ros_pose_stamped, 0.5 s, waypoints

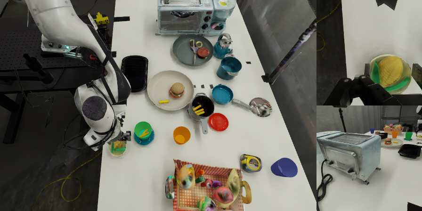R 301 -630 52, 0 0 -100, 100 -2 0, 68. Camera 460 -863 844, 4 45 -89, 100 -8 1
pose: {position: {x: 0.3007, y: -0.6299, z: 0.0516}, orientation: {x: -0.713, y: -0.701, z: 0.001, w: 0.000}}
gripper: {position: 0.0676}

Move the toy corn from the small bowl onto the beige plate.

pose: {position: {x: 0.3015, y: -0.6323, z: 0.0494}, orientation: {x: -0.710, y: -0.704, z: 0.001, w: -0.001}}
gripper: {position: 0.0675}
